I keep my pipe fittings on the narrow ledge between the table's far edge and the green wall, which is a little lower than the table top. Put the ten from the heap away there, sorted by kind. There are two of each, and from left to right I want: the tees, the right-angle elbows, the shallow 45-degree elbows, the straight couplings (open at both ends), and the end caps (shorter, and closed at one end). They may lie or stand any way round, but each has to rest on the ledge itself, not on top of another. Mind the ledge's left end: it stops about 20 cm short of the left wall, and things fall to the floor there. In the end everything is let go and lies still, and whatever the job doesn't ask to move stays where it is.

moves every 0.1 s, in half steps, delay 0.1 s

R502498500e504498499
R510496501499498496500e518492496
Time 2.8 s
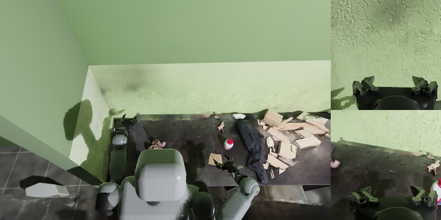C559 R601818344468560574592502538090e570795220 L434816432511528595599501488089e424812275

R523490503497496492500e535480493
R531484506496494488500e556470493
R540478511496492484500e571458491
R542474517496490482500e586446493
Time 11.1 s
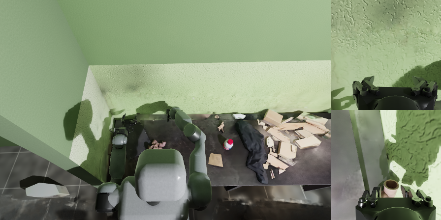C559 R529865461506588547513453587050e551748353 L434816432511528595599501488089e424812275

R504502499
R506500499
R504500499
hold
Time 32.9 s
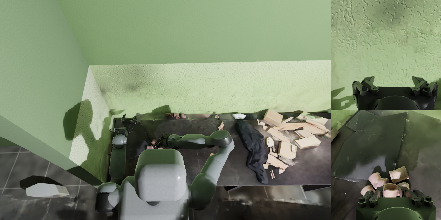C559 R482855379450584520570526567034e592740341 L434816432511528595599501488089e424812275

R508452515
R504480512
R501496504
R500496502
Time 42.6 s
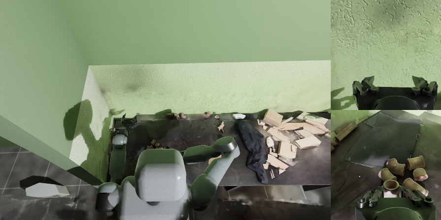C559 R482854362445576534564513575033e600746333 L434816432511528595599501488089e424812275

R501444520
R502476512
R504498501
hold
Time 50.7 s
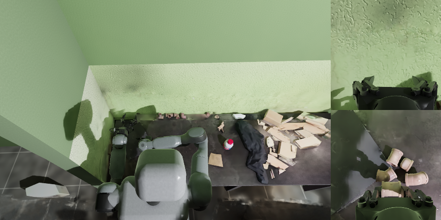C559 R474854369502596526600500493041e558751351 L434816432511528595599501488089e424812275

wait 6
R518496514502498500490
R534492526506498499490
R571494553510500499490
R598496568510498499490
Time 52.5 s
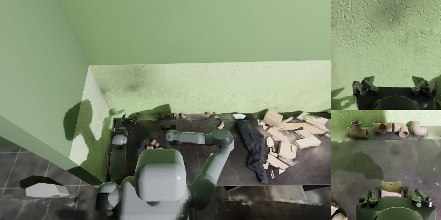C559 R525853406501589546600498501041e593738339 L434816432511528595599501488089e424812275

R628504582514500496490
R625504581514500496490
R625504579512500496490
R625504579512500496490
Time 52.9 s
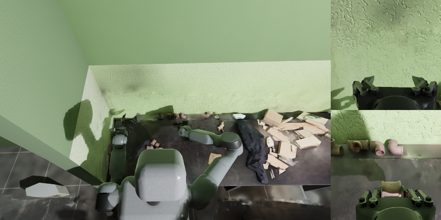C559 R551854425501583555600497503041e602736333 L434816432511528595599501488089e424812275

R625502581514500496490
R625504579512500496490
R625506577512500496490
R625506577512500496490
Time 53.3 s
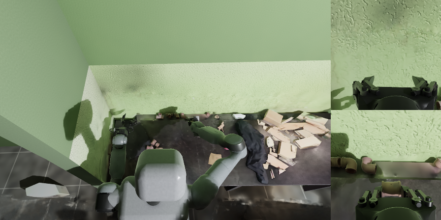C559 R571853440501579562600495504041e605737330 L434816432511528595599501488089e424812275

R623508575512498496490
R621508577514498496490
R593538567510500497490
R565568554506500497490
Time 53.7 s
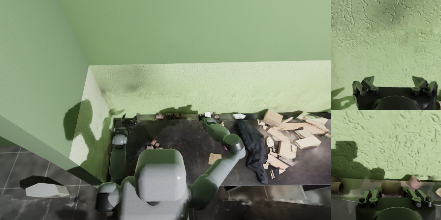C559 R594855455501573569600494504041e602742332 L434816432511528595599501488089e424812275

R524576527
R501568508
R492548501
R492530499
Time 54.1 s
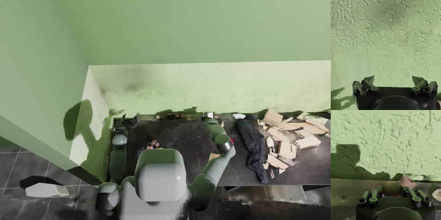C559 R598868459502572569600493505041e594752336 L434816432511528595599501488089e424812275

R496512501500500500514
R494506501500498500511
R494502501500498500508
R496504501
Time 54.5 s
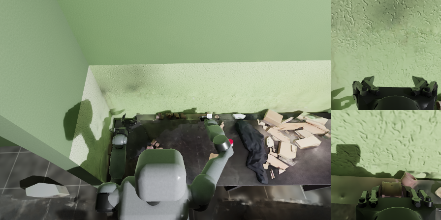C559 R598869459501572569600493505051e592754336 L434816432511528595599501488089e424812275

R496504501
R496504499
hold
hold
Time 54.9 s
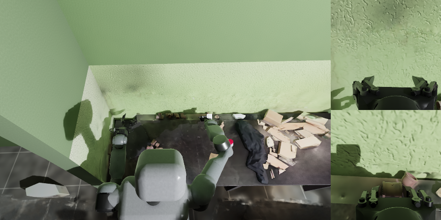C559 R597869459501572569600493505051e592754336 L434816432511528595599501488089e424812275

hold
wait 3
R501488490
R499478480
R505450459500496500500
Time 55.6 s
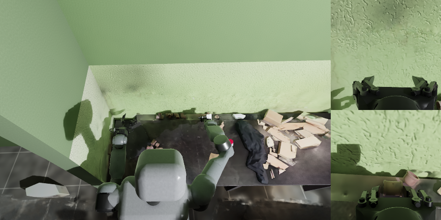C559 R596868457501572569600493506051e596750334 L434816432511528595599501488089e424812275

R505428443498492500500
R478428424494476503500
R447436414491458505500
R420462414487456506500
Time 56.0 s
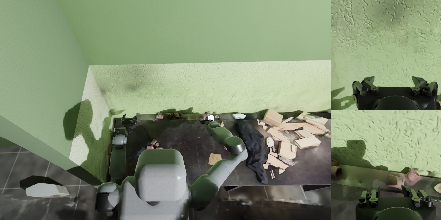C559 R588857441486576564596495526051e608738327 L434816432511528595599501488089e424812275

R407480423488460504500
R389490424489456506500
R389492422489456506500
R395492425490458503500
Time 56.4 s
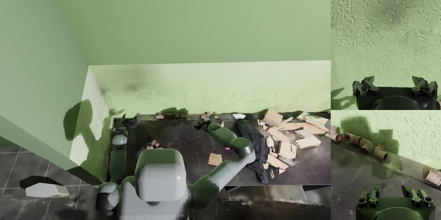C559 R567855425466580549583501555051e612731323 L434816432511528595599501488089e424812275

R391494423488456504500
R389494422488456504500
R388494426488456504500e486496518
R385494424488456504500e479500523
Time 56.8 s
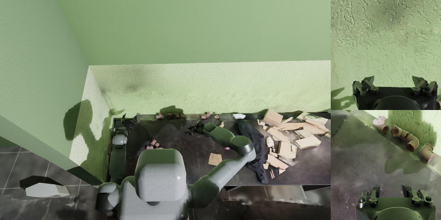C559 R545854408451583528561509579051e610728326 L434816432511528595599501488089e424812275

R384494426491458505500
R383494422488456504500
R383494422488454504500
R384494426488454504500
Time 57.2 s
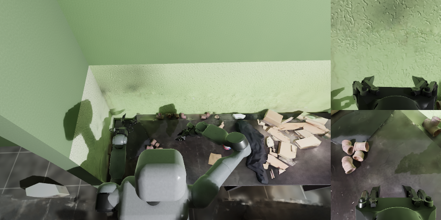C559 R523853392443582504533518593051e603728332 L434816432511528595599501488089e424812275

R385496424488456504500
R403498436492462503500
R418500446494468503500
R445500467496480501500
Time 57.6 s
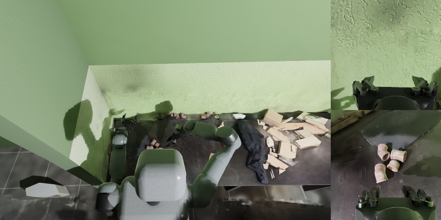C559 R502853377443580482505525597051e593728341 L434816432511528595599501488089e424812275

R463498479496488501500
R483498492498494500500
R494500501
hold
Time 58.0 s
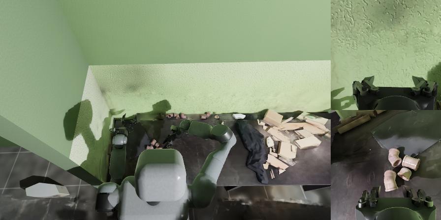C559 R499853375444580479501527596051e589729344 L434816432511528595599501488089e424812275

hold
hold
R479520495501498504500
R462542489499498506500
R463550483
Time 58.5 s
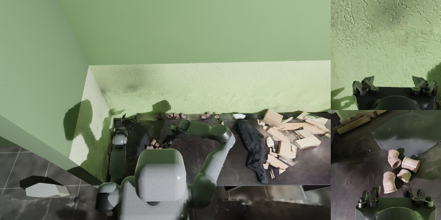C559 R495857375443579478500527596051e587731344 L434816432511528595599501488089e424812275

R470542486
R475530491
R477526493
R483518496500500500488
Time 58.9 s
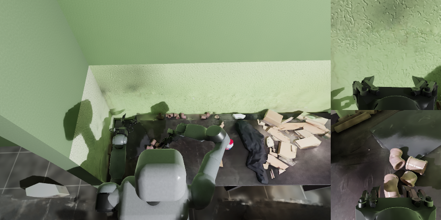C559 R490864372443579477499527596049e583737346 L434816432511528595599501488089e424812275

R490512497500500500488
R494506501500502500477
R496502502500502500483
R498500502500500500489
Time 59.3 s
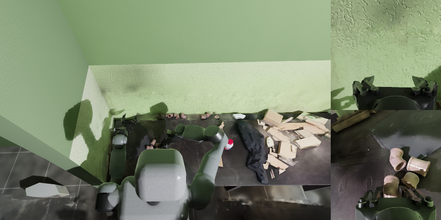C559 R489865372442579477500527596035e581738347 L434816432511528595599501488089e424812275

R500500502500500500490
R500480502500500500490
R500460500500500500490
R505440509
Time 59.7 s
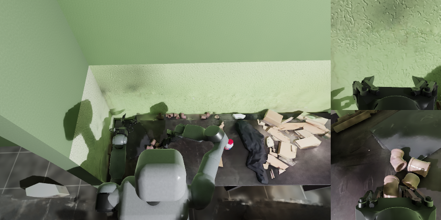C559 R489862371443579477499528596035e582736346 L434816432511528595599501488089e424812275

R512430517
R510454517
R503482510
hold
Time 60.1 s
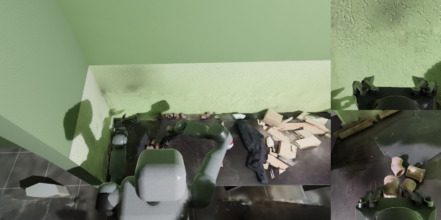C559 R490854373442579477499527596035e586731345 L434816432511528595599501488089e424812275

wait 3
R518496518506510497490
R535496536509518493490
R567494568517532488490
R591492593524544485490
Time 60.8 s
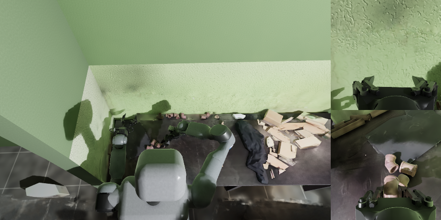C559 R497853381445583491513520597035e591729342 L434816432511528595599501488089e424812275

R606492601526550483490
R606494601526550483490
R602494600526550485490
R600496600526550485490
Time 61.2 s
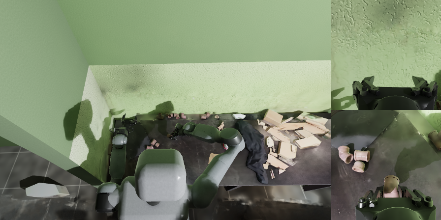C559 R522852406462587530553494584035e600727335 L434816432511528595599501488089e424812275

R601500596524550483490
R599502594524548483490
R597502598524548483490
R597504598526550483490
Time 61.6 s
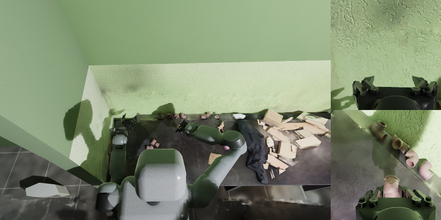C559 R541852425486584553576474560035e601731334 L434816432511528595599501488089e424812275

R593504599526548483490
R591508595524548483490
R594506601526548483490
R590506601526548483490
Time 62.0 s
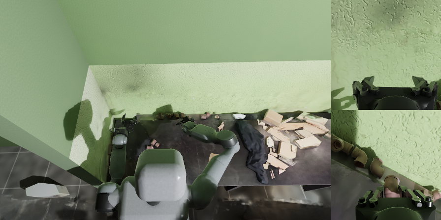C559 R563852446519571567587455523035e592741339 L434816432511528595599501488089e424812275

R569534584520538485490
R543558569515526490490
R519572536505514495490
R498570514
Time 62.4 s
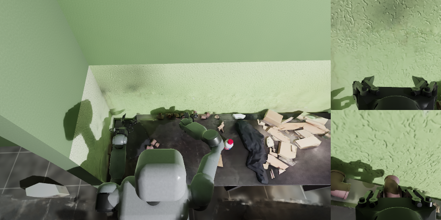C559 R576860460539562569585448499035e578753345 L434816432511528595599501488089e424812275

R492550503
R494530501
R496514501502498498517
R498506500502498498517
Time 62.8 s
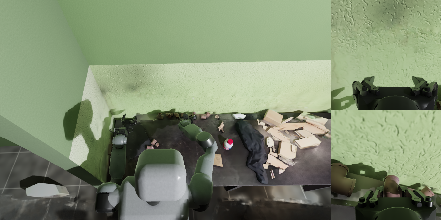C559 R575867460539561569585447499042e571760345 L434816432511528595599501488089e424812275

R498504498500500500513
hold
hold
hold
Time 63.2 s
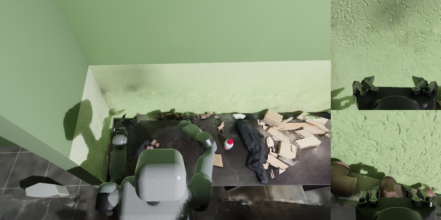C559 R575867460539561569585447499050e571760345 L434816432511528595599501488089e424812275

hold
hold
hold
hold
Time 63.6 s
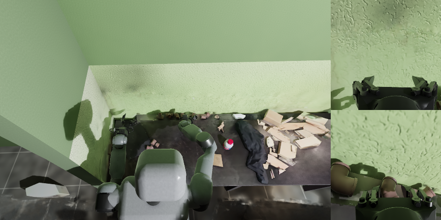C559 R574867460539561569585448499050e571760345 L434816432511528595599501488089e424812275

hold
hold
R494490489
R489478477
R472454455497494504500
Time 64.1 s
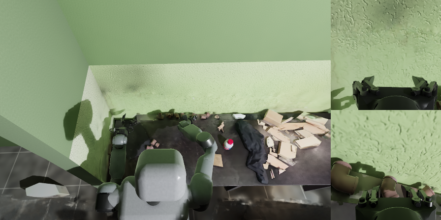C559 R573866458539561569585447499050e575757344 L434816432511528595599501488089e424812275

R464432438495490507500
R441438419491478511500
R421454405488470518500
R410478397484468518500
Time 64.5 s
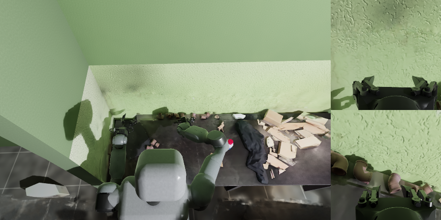C559 R559856442524568569588455515050e589746341 L434816432511528595599501488089e424812275

R404490399484468518500
R398498400484468518500
R400498400486468518500
R398496400486468518500
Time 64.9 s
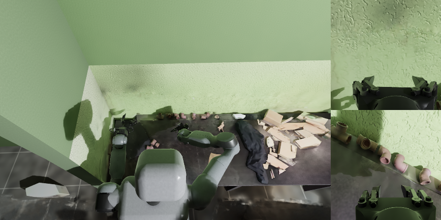C559 R538855422498577564586469540050e598739336 L434816432511528595599501488089e424812275

R398498398484468516500
R396498399484468516500
R396498400486468518500e515502488
R398498400486468518500e509506491
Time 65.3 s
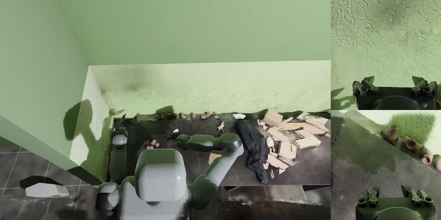C559 R515854401474581552577485562050e601737334 L434816432511528595599501488089e424812275

R398500398484470518500
R412500411488472514500
R423502423489476511500
R447502446491484509500
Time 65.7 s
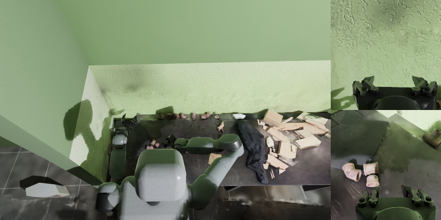C559 R496854382456582537564500577050e601738334 L434816432511528595599501488089e424812275

R465500466495490505500
R486500484
R493500491
R499502496
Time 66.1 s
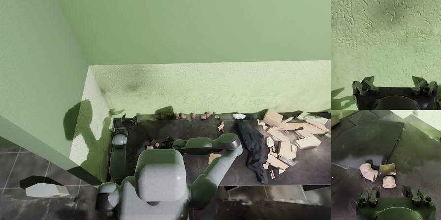C559 R493854380453582534561502579050e599740335 L434816432511528595599501488089e424812275

R499502496
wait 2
R487524506
R472548516
R470550514
R473538512
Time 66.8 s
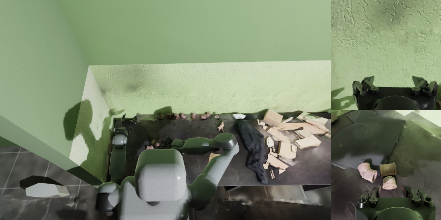C559 R489862382454582534561502579050e595743338 L434816432511528595599501488089e424812275

R479530511
R481526512
R485518508500500502491
R491510505500500502491
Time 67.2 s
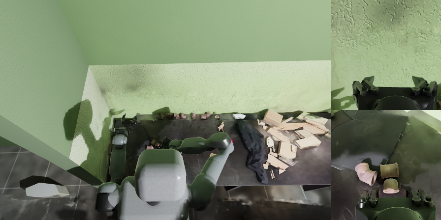C559 R486867384453582534561502579048e591746340 L434816432511528595599501488089e424812275

R494504503500500500478
R496500502502500500483
R498498502500500500489
R500498502500500500491
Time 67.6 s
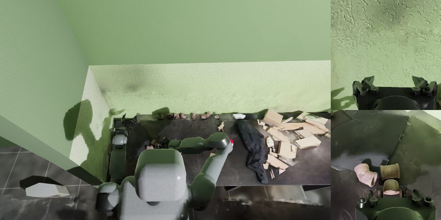C559 R485867384453582534561502579035e590747340 L434816432511528595599501488089e424812275

R500478502500500500491
R500460502500500500491
R507440511
R514430514
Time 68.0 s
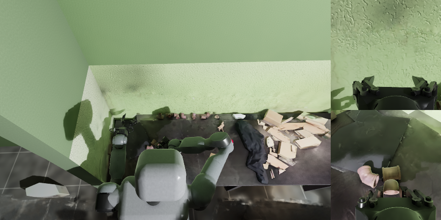C559 R486861383453582533561503580035e592744340 L434816432511528595599501488089e424812275

R512452515
R503480508
hold
hold
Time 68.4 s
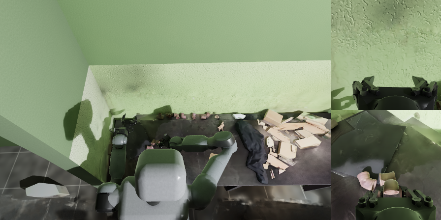C559 R487855385453582533561502579035e595740338 L434816432511528595599501488089e424812275

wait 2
R522496513500506500490
R543494523502512500490
R583494548502522498490
R613494560502528498490
R631496576504530498490
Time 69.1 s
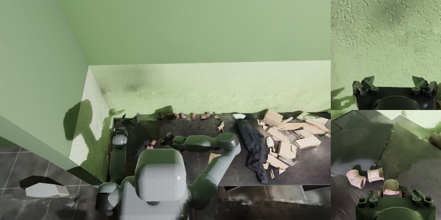C559 R501855392458582539570502571035e601738334 L434816432511528595599501488089e424812275

R635498575502532498490
R635500573502532498490
R632498572502532498490
R632500572502532498490
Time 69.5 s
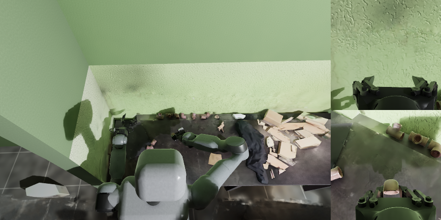C559 R527855406470582548584500554035e608736327 L434816432511528595599501488089e424812275

R633498574504532498490
R633498574504532498490
R630500572502530498490
R630500570502530498490
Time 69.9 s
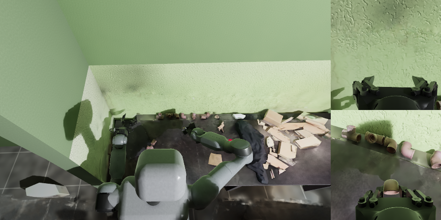C559 R553855420482582554594498534035e612736323 L434816432511528595599501488089e424812275

R632500570502532498490
R632502568502532498490
R630502568502530498490
R626502568502530498490
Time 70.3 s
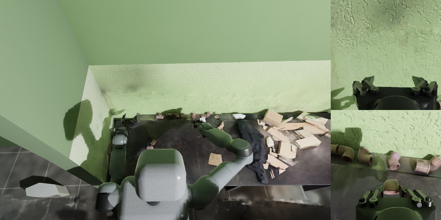C559 R580855434496582557599497512035e611737324 L434816432511528595599501488089e424812275

R626502570502530498490
R624502569501530496490
R624502569501530496490
R595530564502524498490
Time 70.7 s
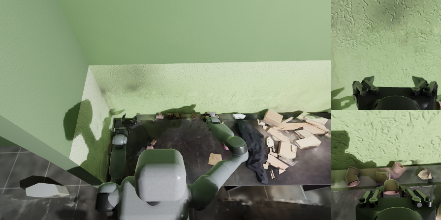C559 R609856449511581558599495488035e603744330 L434816432511528595599501488089e424812275

R574556557502518498490
R530572530500508498490
R504570514
R491550505
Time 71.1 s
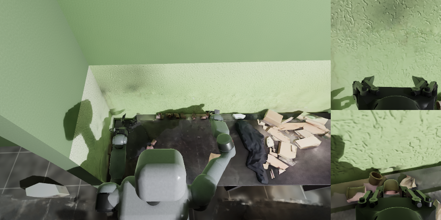C559 R616866455515581557598495482035e594752336 L434816432511528595599501488089e424812275

R494532501
R496514502500500500514
R498506500500500500511
R496502501500500500508
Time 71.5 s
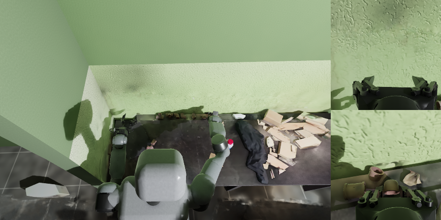C559 R616870455515581557598494482044e589757337 L434816432511528595599501488089e424812275

hold
hold
hold
R495488493
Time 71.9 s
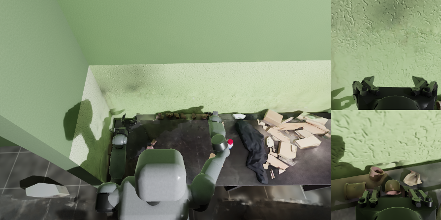C559 R616870455515581557598494482045e591755336 L434816432511528595599501488089e424812275

R494476483
R494444467500494500500
R494420452500488500500
R464424440498468498500
